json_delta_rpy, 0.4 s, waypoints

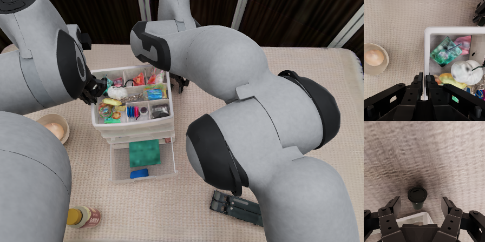R 594 27 24, -31 6 -95, -24 -97 2, 64. L 442 222 232, 1 0 -100, 14 -99 1, 5. Camera 147 -21 841, 36 1 -93, 2 -100 0

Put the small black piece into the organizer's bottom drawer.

{"right": {"position": {"x": 6.8, "y": 4.7, "z": -6.9}, "rotation": {"roll": 0.8, "pitch": -1.4, "yaw": -0.1}}, "left": {"position": {"x": 0.0, "y": 0.1, "z": 0.0}, "grip": 0.00}}
